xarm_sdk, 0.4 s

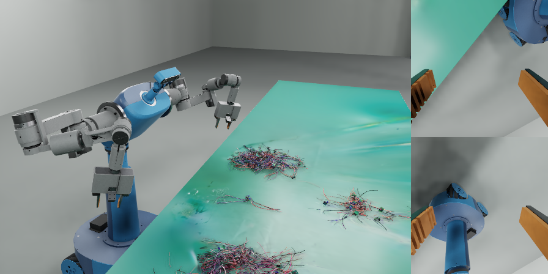R 393 -489 145, -30 0 -95, -67 -72 20, 68. L 382 491 156, -29 0 -96, -64 -74 20, 68. Base. Camera 1270 -1366 840, -45 83 -34, 88 47 0
right.set_servo_cartesian([392.6, -489.3, 144.6, 167.9, 12.5, -45.6])
right.set_gripper_position(850)
left.set_servo_cartesian([382.3, 490.7, 155.6, 168.2, 12.5, -43.3])
left.set_gripper_position(850)
base.move(0.0, 0.0, 0.0)

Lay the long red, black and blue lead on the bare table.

right.set_servo_cartesian([392.5, -489.4, 144.5, 167.9, 12.5, -45.6])
left.set_servo_cartesian([382.3, 490.7, 155.6, 168.3, 12.5, -43.2])
base.move(15.5, -12.1, -0.7)
